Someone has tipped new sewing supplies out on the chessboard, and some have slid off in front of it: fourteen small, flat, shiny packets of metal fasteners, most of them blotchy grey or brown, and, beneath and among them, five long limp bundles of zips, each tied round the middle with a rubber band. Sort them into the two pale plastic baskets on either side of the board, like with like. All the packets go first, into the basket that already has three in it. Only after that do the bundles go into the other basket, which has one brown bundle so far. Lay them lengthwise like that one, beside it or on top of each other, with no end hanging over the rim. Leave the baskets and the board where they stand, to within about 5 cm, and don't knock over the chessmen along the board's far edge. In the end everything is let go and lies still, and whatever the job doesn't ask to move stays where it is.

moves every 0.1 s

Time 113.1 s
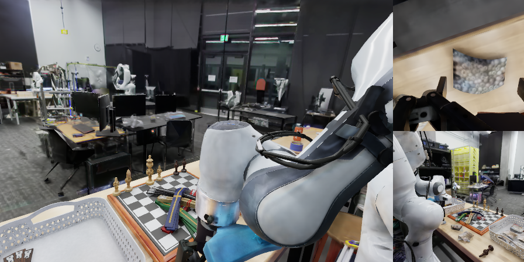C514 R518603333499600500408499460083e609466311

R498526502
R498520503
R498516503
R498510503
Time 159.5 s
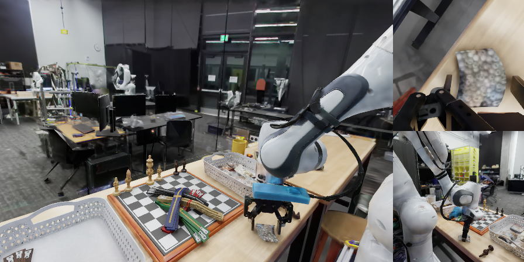C514 R565609377501599484402504518066e615466315

R500501500500499500460
R500501500500499500460
R502501499499499500460
R502501499499500499460
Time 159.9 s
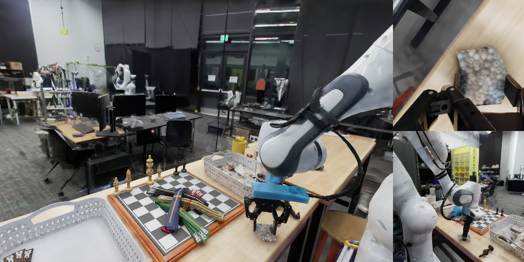C514 R564608377501599484402503518052e615466315

R503501498499500499460
R503501498499500499460
R503501498
R503501498
R503501498
R503501498
R503501498
R503501498
R503501498
R503501498
R503501498
R503501498
R503501498
R503501498
R503501498
R503501498
R503485501
R502469504
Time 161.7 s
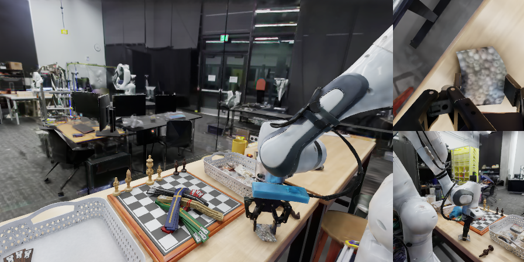C514 R564608377501599484402503517051e616466314

R502442514500494500490
R501418526502489500490
R502416550505481501490
R503423568506475501490
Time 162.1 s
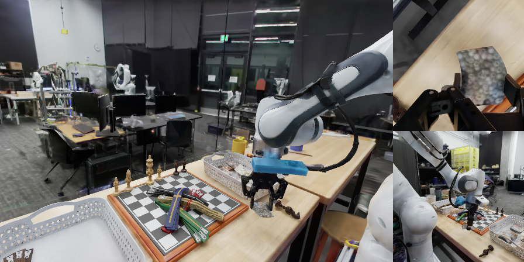C514 R561589386500599487400500504051e621468308

R504449584506470501490
R503473594505467499490
R502491602504466497490
R498502608504465497490
